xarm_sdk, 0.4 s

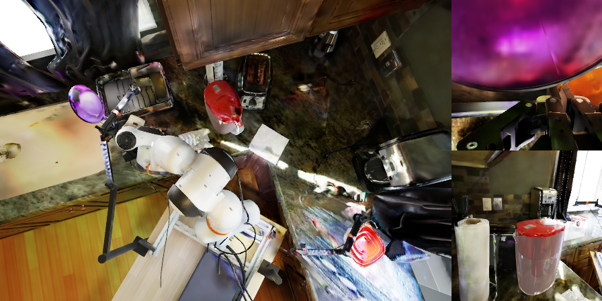R 121 599 82, 17 39 -90, -78 61 12, 6. Camera 37 39 1354, 18 10 -98, 50 -86 1
arm.set_servo_cartesian([121.5, 598.9, 82.1, 172.4, 24.3, -130.9])
arm.set_gripper_position(62)

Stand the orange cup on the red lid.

arm.set_servo_cartesian([121.9, 600.9, 80.2, 171.8, 24.0, -131.2])
arm.set_gripper_position(3)
